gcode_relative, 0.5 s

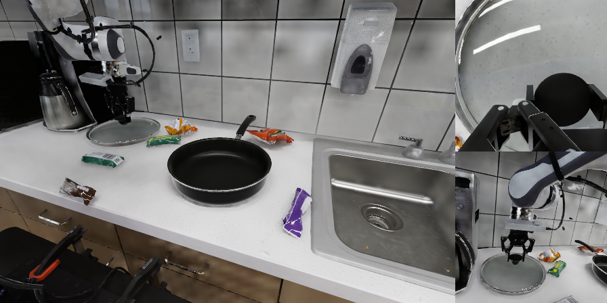R 655 339 57, -6 1 -100, 14 99 0, 59. Camera 9 -335 362, 83 30 -47, 34 -94 1

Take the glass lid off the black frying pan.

G91 G1 X0.9 Y0.3 Z-0.4 A0.3 B-0.1 C-0.1 S18.7
